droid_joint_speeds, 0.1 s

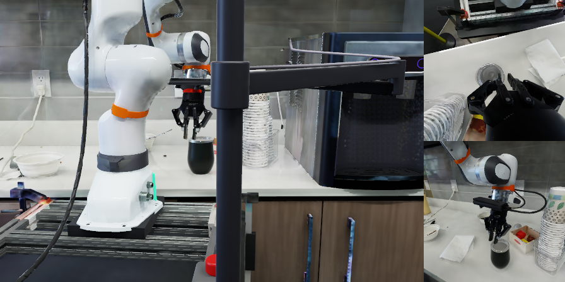R joints -17 2 1 -141 -3 123 -6, 365 -110 123, -34 5 -94, 14 99 0, 22. Camera -933 -298 374, 98 9 -20, 9 -100 0

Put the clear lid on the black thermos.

[0.02, 0.15, 0.01, 0.42, -0.01, -0.44, 0.01, 0.26]
